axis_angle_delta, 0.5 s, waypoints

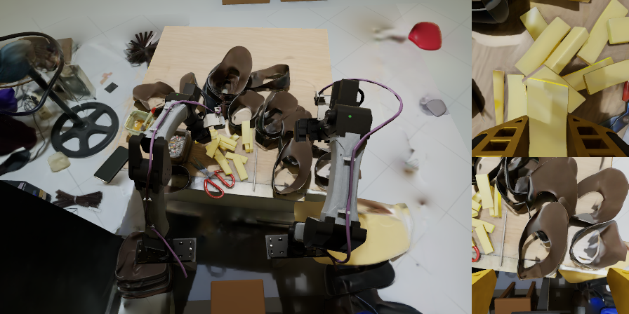R 276 -275 297, 46 1 -89, -2 -100 -2, 93. L 412 77 92, 6 -34 -94, -98 -19 1, 25. Camera -145 -29 963, 47 0 -88, -4 -100 -2

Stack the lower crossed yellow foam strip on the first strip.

right position: 0.0 0.0 0.0
left position: 0.5 1.0 0.7; rotation: -0.73 0.67 -0.12 0.9; gripper: 2.1
